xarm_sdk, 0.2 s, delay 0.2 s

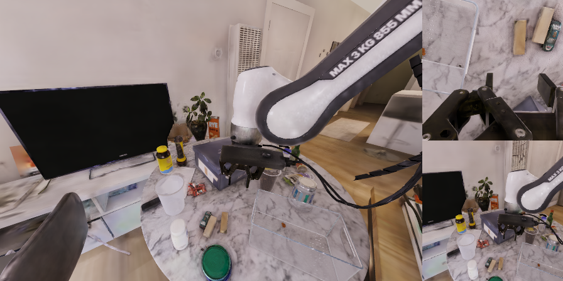R 517 234 193, 3 4 -100, 83 56 4, 56. Camera 331 530 527, 65 -61 -44, -69 -72 -3
arm.set_servo_cartesian([516.9, 233.9, 193.5, 177.5, -0.9, 124.2])
arm.set_gripper_position(537)

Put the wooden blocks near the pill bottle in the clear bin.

arm.set_servo_cartesian([553.7, 252.7, 81.4, 179.8, 0.0, 126.5])
arm.set_gripper_position(538)
